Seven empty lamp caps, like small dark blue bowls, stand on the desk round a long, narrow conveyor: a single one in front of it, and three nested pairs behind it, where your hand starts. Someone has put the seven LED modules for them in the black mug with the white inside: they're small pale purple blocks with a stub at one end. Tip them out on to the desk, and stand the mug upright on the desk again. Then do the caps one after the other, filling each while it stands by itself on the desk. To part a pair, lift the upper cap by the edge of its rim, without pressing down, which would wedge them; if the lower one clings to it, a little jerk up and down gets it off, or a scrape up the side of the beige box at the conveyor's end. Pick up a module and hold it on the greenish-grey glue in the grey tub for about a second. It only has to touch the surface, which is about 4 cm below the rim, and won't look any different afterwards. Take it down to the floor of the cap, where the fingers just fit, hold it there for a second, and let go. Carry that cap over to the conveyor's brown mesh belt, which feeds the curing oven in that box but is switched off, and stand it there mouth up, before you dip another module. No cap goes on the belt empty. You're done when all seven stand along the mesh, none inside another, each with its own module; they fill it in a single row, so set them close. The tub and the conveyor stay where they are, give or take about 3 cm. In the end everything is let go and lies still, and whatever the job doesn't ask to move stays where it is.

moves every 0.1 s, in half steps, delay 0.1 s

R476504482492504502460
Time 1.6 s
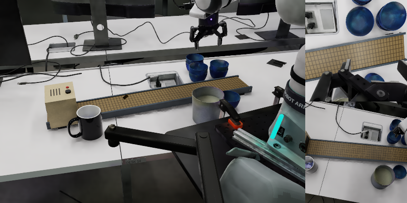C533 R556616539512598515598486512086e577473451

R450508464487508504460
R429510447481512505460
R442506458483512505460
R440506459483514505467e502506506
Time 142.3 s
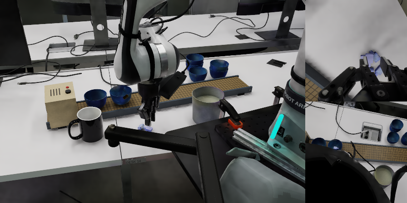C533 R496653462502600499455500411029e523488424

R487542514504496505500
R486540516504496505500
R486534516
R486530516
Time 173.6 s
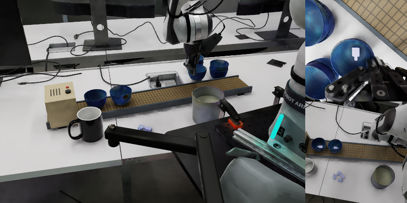C533 R543649552510599514445517418004e544507459

R450448441501468502495
R448456436501466502495
R450462433502466501496
R447464432502464499495
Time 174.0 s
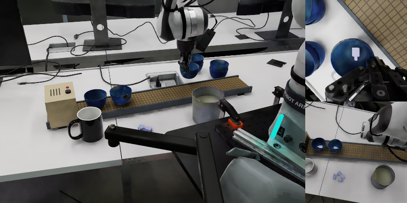C533 R535644544508599514456516411004e542500455

R463470450502472499495
R459472451502472501496
R457474450504470501496
R448476442504466501495
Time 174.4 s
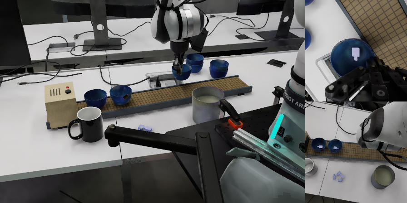C533 R526641534505599515471515406004e540494450

R463478457504474501495
R458480454504472501495
R455480452504470501495
R447482444504466501495
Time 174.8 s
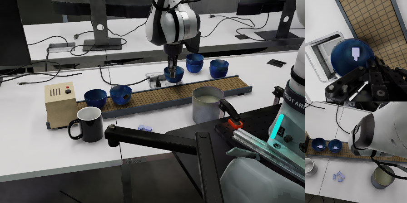C533 R518640526503599515484516403004e539490447

R461482459502474501496
R458486456502472501496
R456486454504470501495
R448488448504466501496
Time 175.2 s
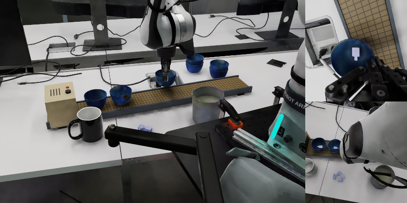C533 R511640518501599515496515401004e537488444

R460488461504474501495
R457494458504472501496
R458496462504472501496
R458498462504470501496
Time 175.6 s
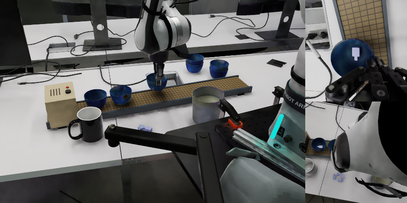C533 R503640510499599515509515402004e535487441

R462498469504474501496
R468500476504478501495
R475502484504482501496
R481504491505484503496
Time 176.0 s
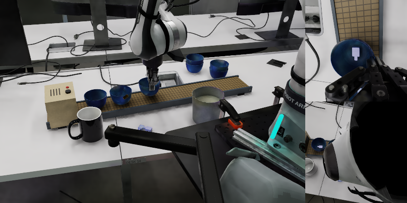C533 R496642502497599515522515404004e533487439

R484506496505486503495
R493504504504490501496
R496510509504492501496
R497514513504492501496
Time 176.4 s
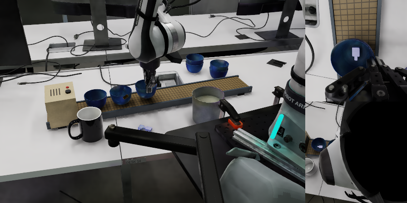C533 R494642499496599514526515405004e532487438

R497520513504492501496
R496524514505494503496
R496522516505494503496
R495518518505496503496
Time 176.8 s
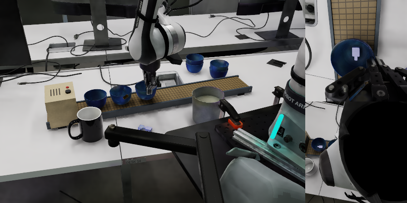C533 R494643498496599514528515405004e532488438

R496512522505496503496
R494508524505496503496
R494506524505496503496
R494506524505496503496
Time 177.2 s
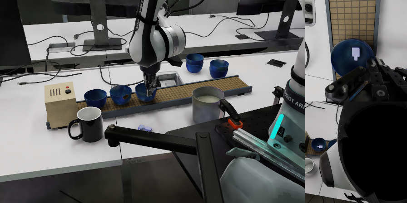C533 R494645498496599515529515405004e532489438

R496508522
R496508516
R494506510
R495504504
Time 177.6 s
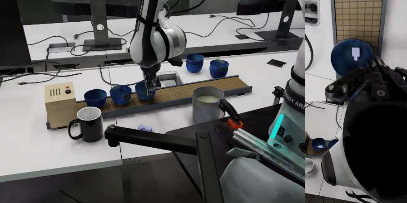C533 R494646500495599517530517406004e532490439

R496500499
hold
hold
hold
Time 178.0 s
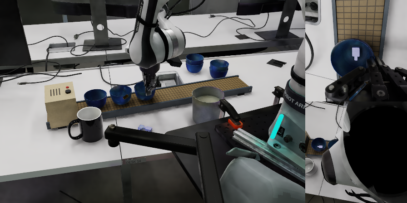C533 R493646501495598517531517406004e531491440

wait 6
R502496499500502500521
R502496499500502500521
R502498499500502500520
R501498498500500500510
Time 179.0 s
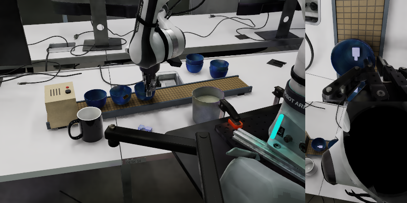C533 R493646501495598517530517406014e531491440

hold
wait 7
R503472495
R506448492
R515440500
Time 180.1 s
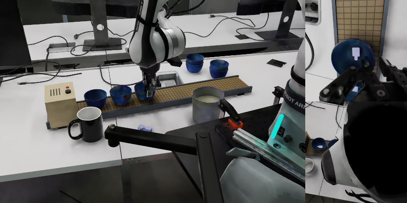C533 R493645501494598517530518406025e532490439

R526444505
R552456521
R572468534
R577480536
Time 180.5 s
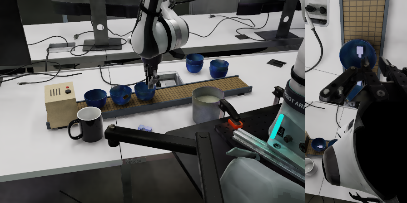C533 R495638502493598518530520407025e535484438

R581486544
R579490544
R579492544498498499500
R554494530
